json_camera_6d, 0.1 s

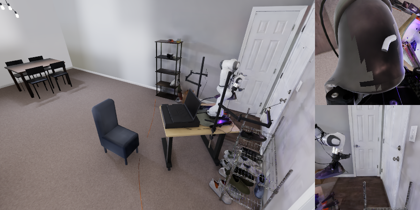R 1074 -127 2197, -35 82 45, -62 15 -77, 7. Camera 1211, 0 -85 -52
{"arm": {"position": [1.074, -0.127, 2.197], "rotation": [0.700, 0.548, -0.458, -0.621, 0.152, -0.769], "gripper": 0.007}}

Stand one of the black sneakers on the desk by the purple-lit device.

{"arm": {"position": [1.005, -0.114, 2.230], "rotation": [0.867, 0.455, -0.201, -0.355, 0.283, -0.891], "gripper": 0.000}}
